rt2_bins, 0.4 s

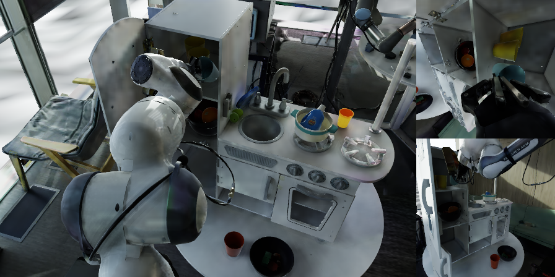R 660 186 216, 81 -7 -58, 58 -6 81, 4. Camera -215 -183 853, 68 26 -69, 36 -93 0

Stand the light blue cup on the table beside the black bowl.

0 66 122 120 129 138 129 255
